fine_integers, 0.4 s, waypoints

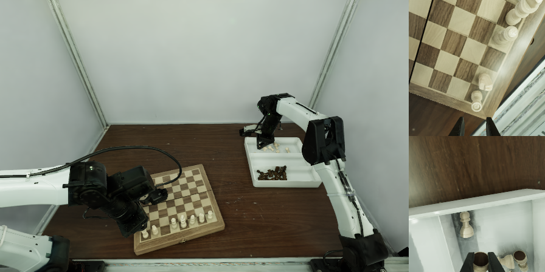R 490 -249 52, 4 18 -98, 98 -17 1, 16. L 102 192 99, 14 -18 -97, -79 -61 0, 22. Camera -177 6 656, 78 0 -63, -1 -100 -1
49005,-24888,5209,-23159,-19430,-2156,1555,10248,19236,9896,27150,-13282,3145,2180

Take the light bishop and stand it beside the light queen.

48801,-25687,7809,-23182,-19461,-2258,0,10257,19245,9951,27115,-13251,3128,2178
